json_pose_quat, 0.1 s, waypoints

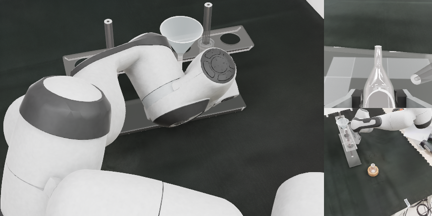R 574 -117 37, 50 -2 -86, -5 -100 0, 35. Camera -169 261 896, 64 -28 -72, -40 -92 0
{"arm": {"position": [0.574, -0.117, 0.037], "rotation": [0.005, 0.965, -0.025, 0.260], "gripper": 0.035}}

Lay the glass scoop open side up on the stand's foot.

{"arm": {"position": [0.577, -0.119, 0.029], "rotation": [0.005, 0.965, -0.025, 0.261], "gripper": 0.028}}
